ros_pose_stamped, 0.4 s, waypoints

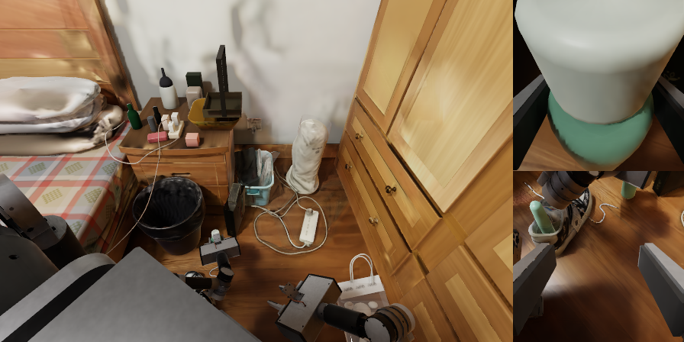R 379 138 376, 7 71 -70, 99 -11 -1, 44. L 525 522 124, 51 67 -54, 79 -61 -1, 49. Base. Head 34 43. Camera 128 43 1086, 61 41 -68, 56 -83 0
right_pose: {position: {x: 0.3788, y: 0.1379, z: 0.3759}, orientation: {x: -0.686, y: -0.615, z: -0.288, w: 0.262}}
right_gripper: {position: 0.0442}
left_pose: {position: {x: 0.5252, y: 0.5221, z: 0.1242}, orientation: {x: -0.791, y: -0.383, z: -0.426, w: 0.216}}
left_gripper: {position: 0.0489}
base: {forward: 0.0000, left: 0.0000, turn_left: 0.000}
head: {pan: 0.600, tilt: 0.752}

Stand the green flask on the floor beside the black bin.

right_pose: {position: {x: 0.3787, y: 0.1380, z: 0.3759}, orientation: {x: -0.686, y: -0.615, z: -0.288, w: 0.263}}
right_gripper: {position: 0.0438}
left_pose: {position: {x: 0.5253, y: 0.5240, z: 0.1224}, orientation: {x: -0.790, y: -0.383, z: -0.427, w: 0.216}}
left_gripper: {position: 0.0069}
base: {forward: -0.0001, left: -0.0001, turn_left: 0.000}
